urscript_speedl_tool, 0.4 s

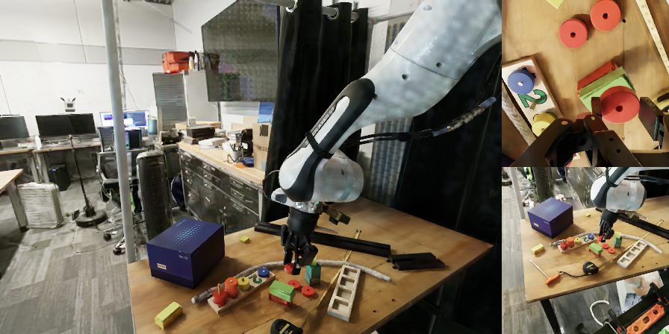R 96 436 596, -19 98 -5, 38 3 -93, 35. Camera 551, -1 26 97, 100 3 0

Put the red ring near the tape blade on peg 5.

speedl(in_tool([-0.210, -0.098, 0.052, -0.07, 0.00, -0.37]), a=5)
rq_move(189)
